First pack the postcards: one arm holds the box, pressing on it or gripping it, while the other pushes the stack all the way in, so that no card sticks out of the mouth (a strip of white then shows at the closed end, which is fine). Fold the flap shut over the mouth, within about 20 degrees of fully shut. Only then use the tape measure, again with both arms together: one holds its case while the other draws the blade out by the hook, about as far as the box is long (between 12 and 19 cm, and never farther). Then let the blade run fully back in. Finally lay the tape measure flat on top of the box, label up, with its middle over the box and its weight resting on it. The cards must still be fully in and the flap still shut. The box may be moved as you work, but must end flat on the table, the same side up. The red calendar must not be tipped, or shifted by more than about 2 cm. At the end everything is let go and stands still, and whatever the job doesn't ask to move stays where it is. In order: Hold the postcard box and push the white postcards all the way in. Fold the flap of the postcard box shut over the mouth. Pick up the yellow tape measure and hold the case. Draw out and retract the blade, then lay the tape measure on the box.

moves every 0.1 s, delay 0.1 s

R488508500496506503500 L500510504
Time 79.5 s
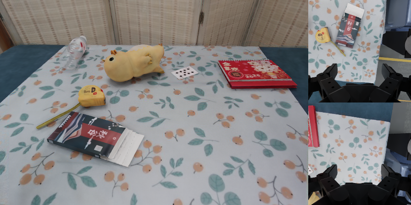C542 R563517304499600502503502400085e566433185 L441517303499600500500500400085e440433185

R475517499492512506500 L501519508
R467523501490513507494 L501526511500500500494
R468520503491513506494 L501525511500499500494
R470518501491514506492 L502522510500499500493
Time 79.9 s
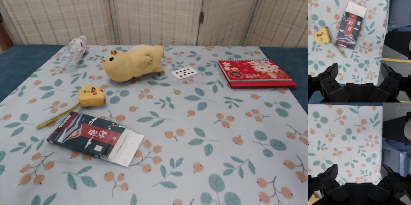C542 R553524303491599492487491401081e565430192 L441525306499600499500499400081e440431190

R469519500490514507500 L502523511
R469521501490513507494 L502524511500500499494
R470520502491513507500 L502524511
R469520501491514506495 L501524510501500499495
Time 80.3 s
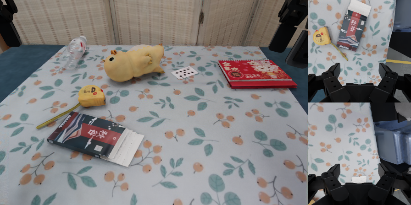C542 R541532303479596482469476408073e565427203 L441534310499600499501499400073e440428198

R468520501491514506500 L501523511
R469520502491514507495 L502524511500500500495
R469520502491514507500 L502523511
R470520501491513507494 L502523511500499500493
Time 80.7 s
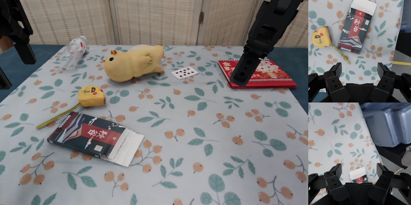C542 R529540303465590475454460421067e564426214 L442544314499600499501499400067e440426208

R468520501491513506500 L502523511
R468520502491514507494 L502523511501500500495
R469520502491514507500 L502524511
R469520501491514507495 L502523511500500499495
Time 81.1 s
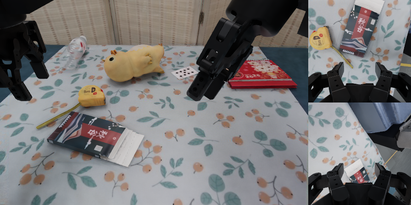C542 R516548303451583471444445437060e562426226 L442553317499600500501500400060e440425219

R468520501491514506500 L501523511
R468520502492514507495 L501523511500499499493
R469521502492513507500 L501524510
R470522502491513507495 L502524508
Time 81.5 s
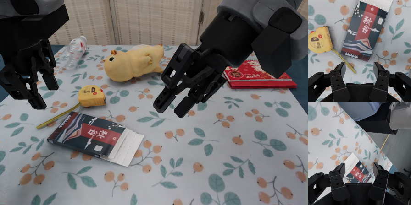C542 R504556303438573472439433457054e560427237 L442563321500600500502500400053e441426231

R469522502491514507500 L502524508
R472524502492513506495 L502524506
R477524501493511505500 L501522504
R485518502496507504500 L501515502
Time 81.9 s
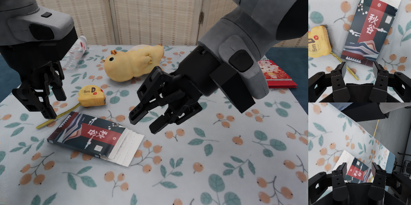C542 R493566303427564476440423478048e556431248 L443573323500600500502500400052e441428241

R493515503499503502500 L501510502
R497514502 L501508502
R497516500 L501509501
R497514501 L501508501
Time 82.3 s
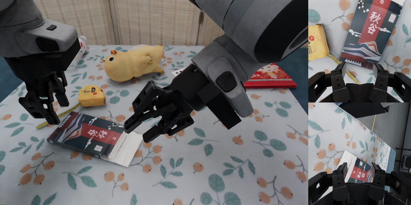C542 R490572304424562478441421483047e554434255 L443577323500600500502500400052e441429245

R498510501 L501505501
R498508501 L501504501
R498508501 L501505501
R498509501 L501505502
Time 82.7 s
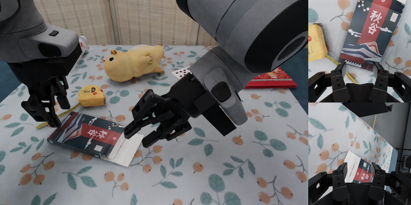C542 R489576304424562478441421483047e553436259 L443579323500600500502500400052e441430247

R498508501 L501505502
R498507500 L501504502
R499504500 L501502501
R499501501
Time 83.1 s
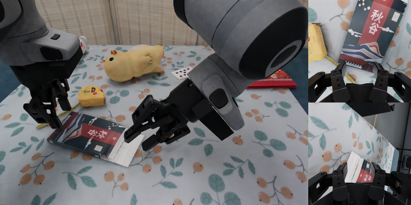C542 R489579304424562478441421483047e553438261 L443580323500600500502500400052e441431249

hold
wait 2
R500503500499495501500 L501507500
R501505499499491502500 L501512499
R502506500498490503500 L501515499
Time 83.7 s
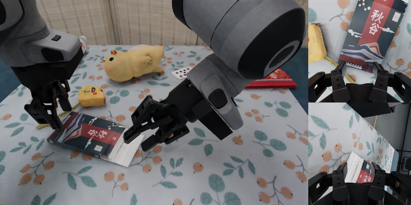C542 R489579303425561475442421480047e553438262 L443582323500600500502500400052e441431250

R503503502499495502500 L501507500
R502502500499495502500 L501504501
R501504498500494502500 L500505500
R502506499499493502500 L500507500
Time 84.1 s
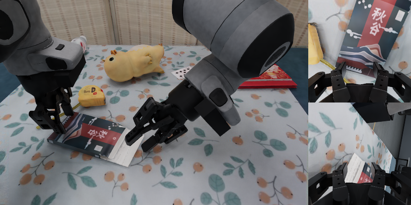C542 R489581303426558467447419476047e553441266 L443585323500600500502500400052e441433253

R502507501499496501500 L500505500
R501506501
R501506500
R501505499
